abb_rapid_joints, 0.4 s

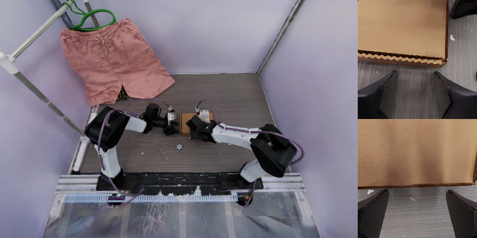R joints 46 90 45 -23 29 39, 250 -131 36, 58 -9 -81, 0 -99 11, 77. L joints -28 112 45 27 49 31, 300 9 25, 8 -91 -41, -100 -9 1, 50. Camera -116 -7 855, 49 1 -87, -1 -100 -1
T_ROB_R: MoveAbsJ [46.4,89.6,44.8,-23.0,29.1,38.7], vmax, fine, tool0;
T_ROB_R: g_MoveTo 77.1;
T_ROB_L: MoveAbsJ [-28.4,111.5,45.0,27.3,49.4,31.4], vmax, fine, tool0;
T_ROB_L: g_MoveTo 50.3;

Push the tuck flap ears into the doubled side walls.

T_ROB_R: MoveAbsJ [43.7,88.2,52.4,-23.9,25.8,33.5], vmax, fine, tool0;
T_ROB_R: g_MoveTo 77.7;
T_ROB_L: g_MoveTo 49.8;
